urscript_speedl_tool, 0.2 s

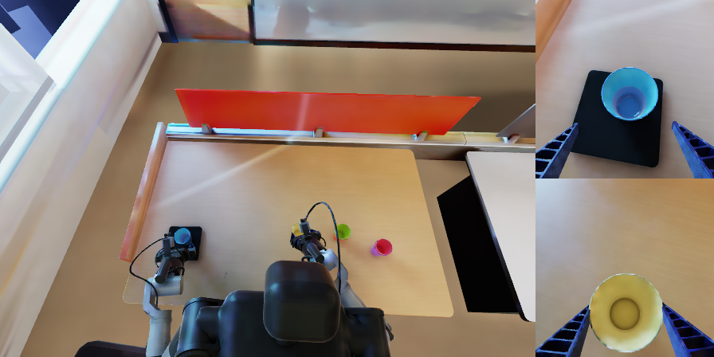R 156 1226 336, -22 69 69, 95 0 30, 76. L -405 1207 264, -13 69 71, 99 0 17, 103. Camera 1337, 0 89 45, 100 0 0

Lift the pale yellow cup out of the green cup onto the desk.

speedl(in_tool([-0.058, -0.001, 0.041, -0.09, 0.01, -0.09]), a=5) # right
rq_move(168) # right
speedl(in_tool([0.005, 0.019, 0.110, 0.00, 0.00, 0.00]), a=5) # left
rq_move(0) # left
